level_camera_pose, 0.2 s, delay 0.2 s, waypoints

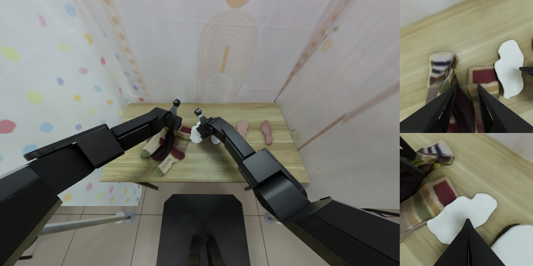R 7 594 366, -37 83 42, 75 1 66, 0. L -128 569 384, 17 91 38, 92 0 -40, 42. Base. Camera 629, 0 87 50, 100 0 0
R502649341463583542575501566000 L468642346517591538592500460042 B500500500

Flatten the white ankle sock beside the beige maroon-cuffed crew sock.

R502649341464583542576500565000 L468644346516591537592500460032
